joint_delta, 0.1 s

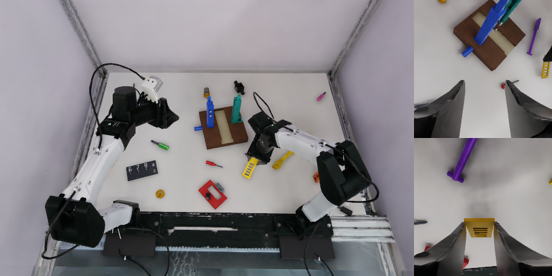R joints 30 92 55 -42 4 55, 245 -146 59, 21 4 -98, -42 -90 -13, 31. L joints -10 67 57 -21 30 -3, 322 166 257, 65 -62 -43, -55 -78 31, 44. Camera -185 27 990, 49 1 -87, 1 -100 -1

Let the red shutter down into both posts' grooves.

R507436467572567544469 L438550534432460478499
